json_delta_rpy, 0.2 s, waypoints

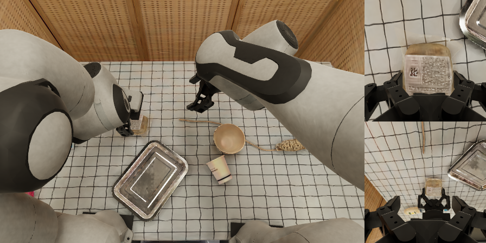R 413 -3 232, 2 54 -84, -100 3 0, 85. L 384 210 35, -3 -17 -99, -100 4 2, 76. Camera 62 5 866, 38 2 -93, 7 -100 1

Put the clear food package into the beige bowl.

{"right": {"position": {"x": -0.3, "y": -0.2, "z": -0.5}, "rotation": {"roll": -0.7, "pitch": 0.2, "yaw": -0.2}}, "left": {"position": {"x": 3.5, "y": 0.4, "z": 6.3}, "rotation": {"roll": -0.9, "pitch": -1.1, "yaw": 0.3}, "grip": 0.89}}
